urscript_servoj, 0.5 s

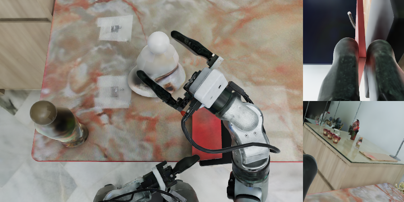R joints -27 -26 -16 -38 27 40 35, 316 -75 656, 65 72 22, 64 -69 34, 77. L joints -5 8 -51 11 91 -20 16, 176 -150 368, 34 -94 -2, -2 2 -100, 5. Camera 100 -35 1041, 34 -4 -94, -13 -99 -1
servoj([-0.4756, -0.4458, -0.2743, -0.6707, 0.4781, 0.6906, 0.6122]) # right
rq_move(2) # right
servoj([-0.0798, 0.1448, -0.8898, 0.1899, 1.5953, -0.3424, 0.2848]) # left
rq_move(240) # left

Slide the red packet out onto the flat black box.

servoj([-0.4723, -0.4458, -0.2812, -0.6652, 0.4781, 0.6780, 0.6165]) # right
rq_move(0) # right
rq_move(255) # left
